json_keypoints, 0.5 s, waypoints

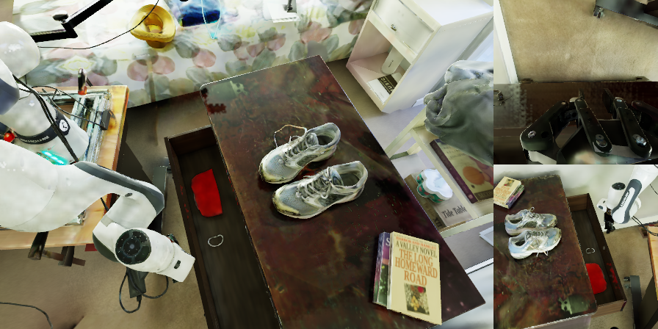R 359 -344 -172, 7 5 -100, -28 96 3, 32. Camera 568 -474 731, 2 46 -89, 100 -4 -1
{"arm": {"points": [350.9, -349.8, -51.9, 366.4, -369.2, -172.2, 351.8, -318.8, -170.8]}}

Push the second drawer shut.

{"arm": {"points": [358.2, -356.1, -59.4, 376.2, -377.1, -179.0, 361.5, -326.6, -178.6]}}
